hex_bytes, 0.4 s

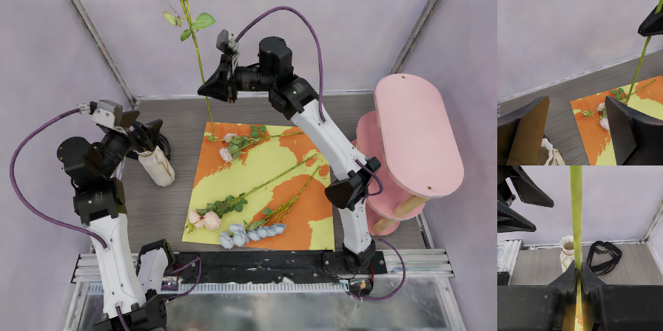R -130 498 503, -100 0 6, 6 0 100, 2. L -270 524 435, 38 -6 92, 92 6 -38, 61. Camera 955, -2 87 49, 100 3 0

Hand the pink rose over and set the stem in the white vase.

8068077FE800800800FFFA569128D25B07F37F3695
